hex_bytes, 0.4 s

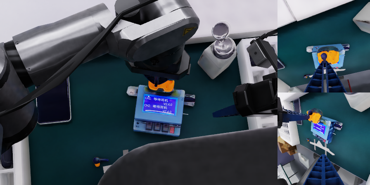R 158 731 113, -66 74 -10, 74 67 10, 0. L 37 767 190, 1 99 -13, 99 -4 -17, 5. Camera 864, 0 98 21, 100 0 0

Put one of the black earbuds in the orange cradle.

800800800800800800FFF80E7FB86F81A80D7FDFFF
